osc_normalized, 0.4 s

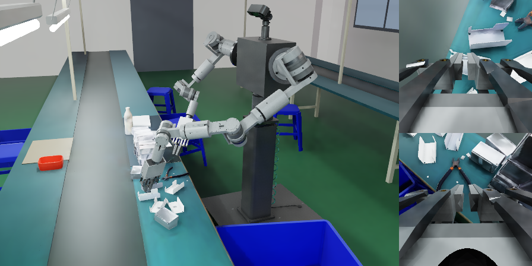R 399 -114 94, 46 34 -82, 58 -81 -1, 9. L 624 154 52, 12 -48 -87, -97 -25 0, 8. Camera 924 1745 915, -31 -89 -34, -94 33 0

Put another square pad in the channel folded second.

[0.000, 0.000, 0.000, 0.000, 0.000, 0.000, 0.75, 0.010, 0.008, -0.193, -0.001, 0.001, 0.000, 0.80]
